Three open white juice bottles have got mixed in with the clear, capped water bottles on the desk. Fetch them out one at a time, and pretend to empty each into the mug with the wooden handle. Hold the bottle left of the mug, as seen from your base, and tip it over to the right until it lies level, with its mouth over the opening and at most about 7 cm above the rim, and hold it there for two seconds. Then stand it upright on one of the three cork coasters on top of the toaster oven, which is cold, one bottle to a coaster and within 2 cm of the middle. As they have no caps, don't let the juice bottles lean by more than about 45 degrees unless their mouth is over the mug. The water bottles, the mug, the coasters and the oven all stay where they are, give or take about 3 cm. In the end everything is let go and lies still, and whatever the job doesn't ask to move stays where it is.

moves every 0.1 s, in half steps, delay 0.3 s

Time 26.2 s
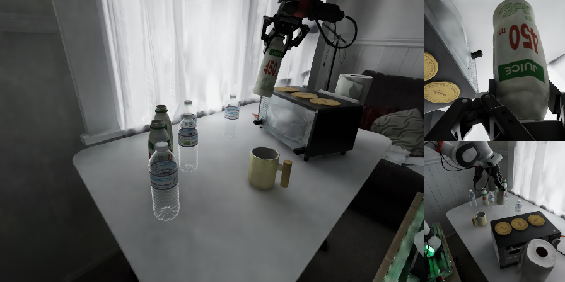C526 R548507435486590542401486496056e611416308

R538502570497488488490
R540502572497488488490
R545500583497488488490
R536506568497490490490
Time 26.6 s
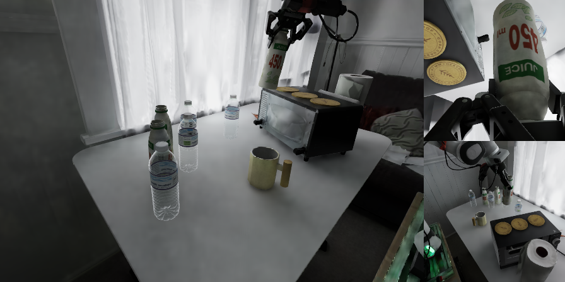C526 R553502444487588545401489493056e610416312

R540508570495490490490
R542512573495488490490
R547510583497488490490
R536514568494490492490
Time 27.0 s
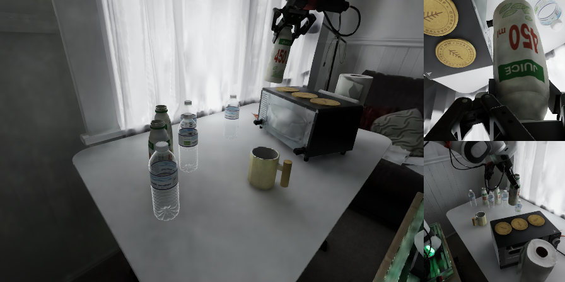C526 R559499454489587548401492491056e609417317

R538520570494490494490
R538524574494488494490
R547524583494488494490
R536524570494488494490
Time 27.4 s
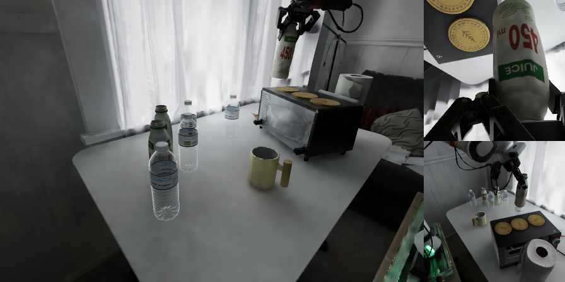C526 R566496463491586550401496490056e608417321

R538534572494488494490
R538542574496488494490
R540546576496488494490
R532544566496490496490
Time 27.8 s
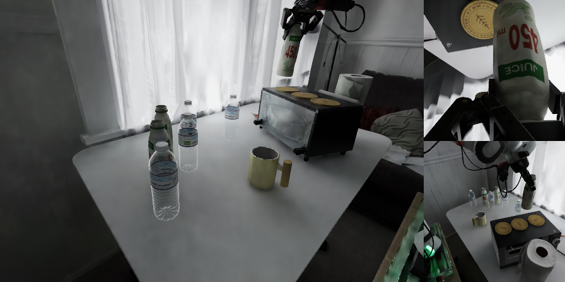C526 R574496472492586551401498488056e607419327

R523550557496490496490
R515556547496490498490
R510558541496490498490
R508554535498492498490
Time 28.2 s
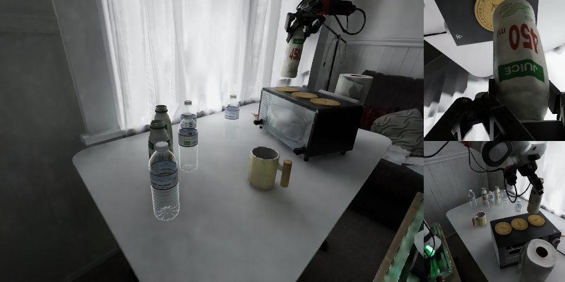C526 R580499479493586551401500486056e606420333

R504552528498492498490
R503548522496492498490
R501546518496492498490
R501544516496492498490
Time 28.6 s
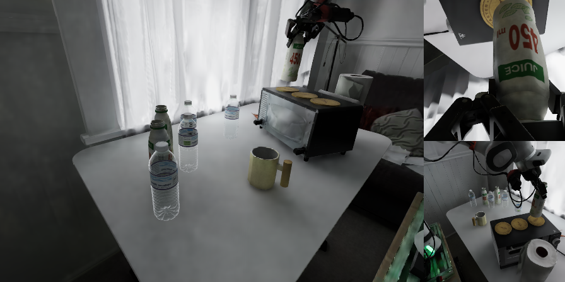C526 R581503483492586551401500485056e605422337

R499544516496492498490
R499546514496492498490
R499542512496492498490
R499538512498494498490
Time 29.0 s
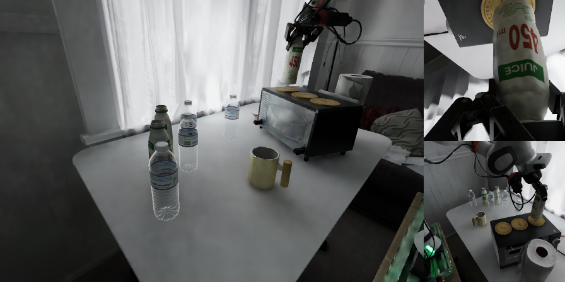C526 R582506483493586551401500485056e604422338

R499534510498494500490
R500532508496494500490
R500530506496494500490
R500530506496492498490
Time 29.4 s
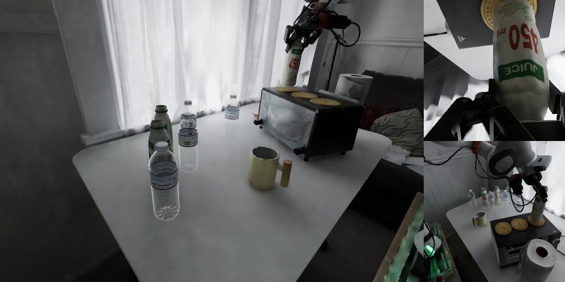C526 R581508484493586551401500485056e604423340

R500526506496492498490
R500518506498494498490
R498508506
R496498506
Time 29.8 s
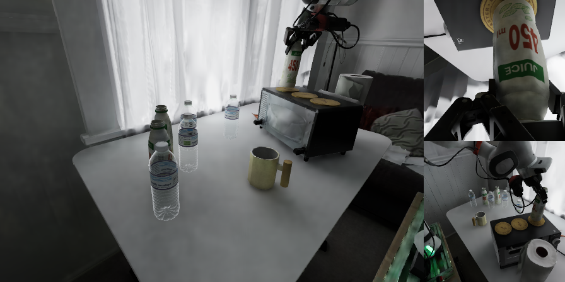C526 R582510484492587549401500484056e603423341

R496498502
R496498502
hold
hold
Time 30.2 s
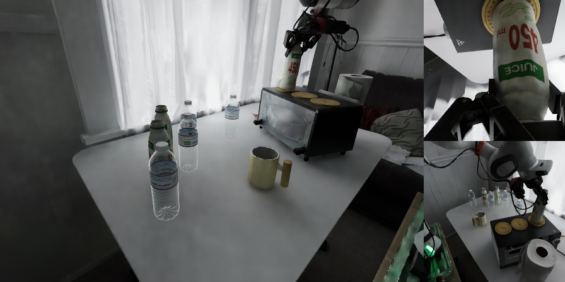C526 R582512485491587549402500482056e603424342

hold
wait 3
R500500496500500500532
R500498496500500500532
R500498496500500500532
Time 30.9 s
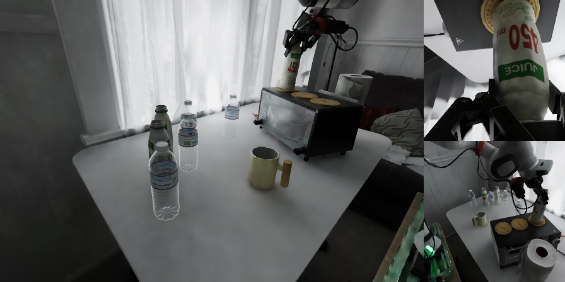C526 R581511485491586549402501482056e603424342

R500498496500500500523
R500498496500500500514
hold
hold
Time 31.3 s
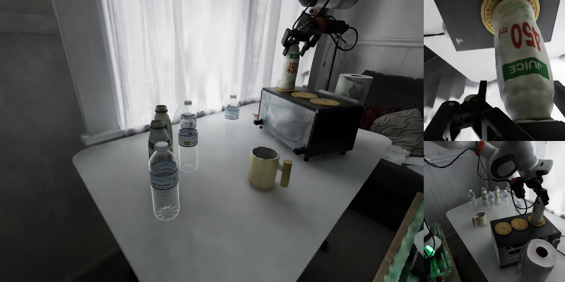C526 R581511485491586549402501482083e603424342

hold
hold
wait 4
R500502496
R500502496
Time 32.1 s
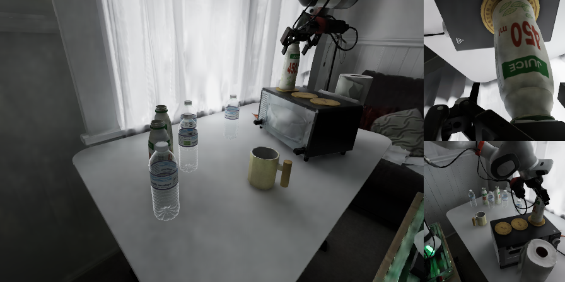C526 R581511485491586550402500482088e603424342

R500504496
R503470484
R505434474
R495398454500498498500
R486376435500496498500
R462402428498494496500
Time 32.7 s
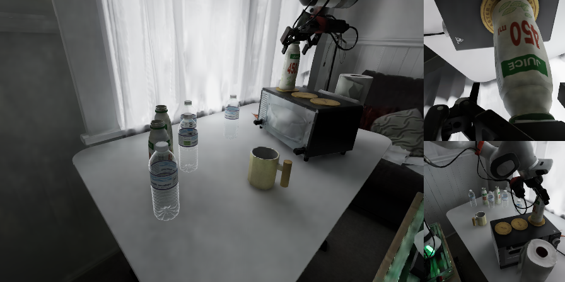C526 R581509485491586550402500481088e604423339

R442440427498492496500
R430476432496490496500
R447500453496494496500
R444514463496494496500
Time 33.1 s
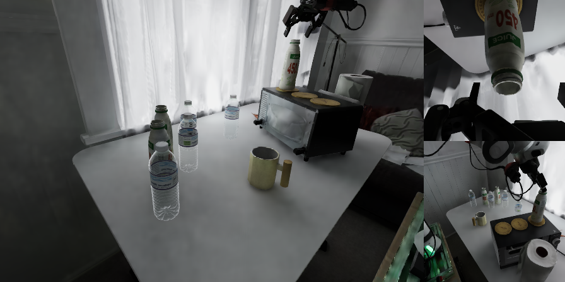C526 R576492476489586550403501477088e606420330

R440522466498492496500
R428526464498490496500
R441520473500494496500
R439520474500494496500
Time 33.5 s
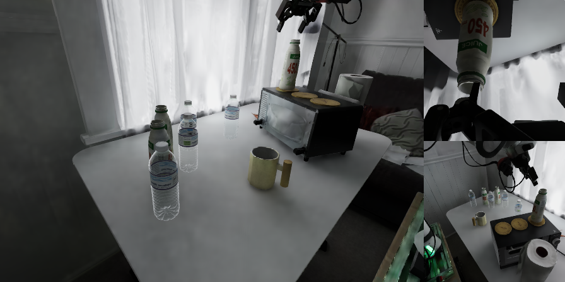C526 R566492469486587548404501472088e607418326

R437522476502492498500
R427526474502492498500
R441522481504494498500
R437526480504494498500
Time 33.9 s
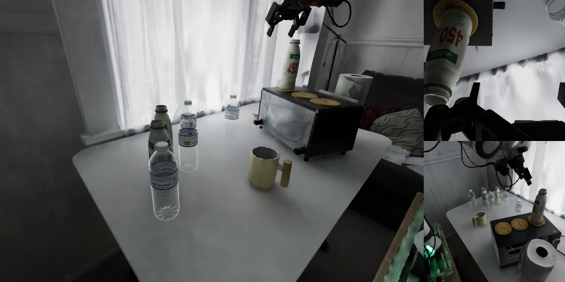C526 R556496464485588545406501466088e606418325

R435530482504492498500
R425534478502492498500
R439530486502494498500
R435532488504494498500
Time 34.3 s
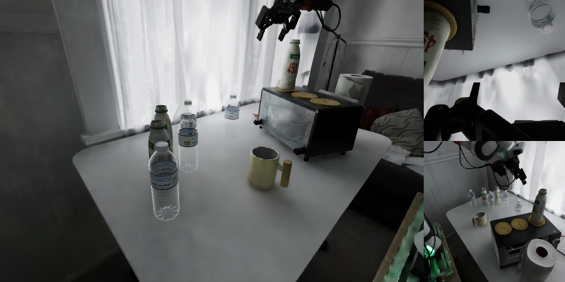C526 R546500459483588544408501461088e604418325

R431536488504492498500
R423542484504492498500
R434536490504494500500
R433536488504494500500
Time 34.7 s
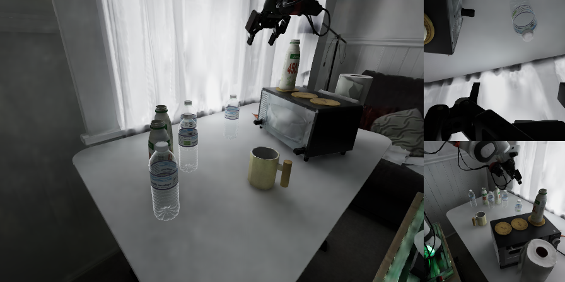C526 R536504453481588543410502456088e603418325

R431538486504492500500
R423542480504490500500
R437536486504492500500
R433536484502492500500
